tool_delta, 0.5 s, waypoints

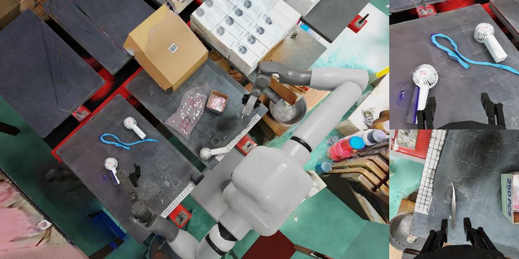R 262 1267 391, -11 97 -22, -90 0 43, 25. L -318 1250 75, -40 59 70, 86 -1 51, 72. Camera 1357, 0 98 21, 100 0 0

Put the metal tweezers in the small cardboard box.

R482498576499500506501
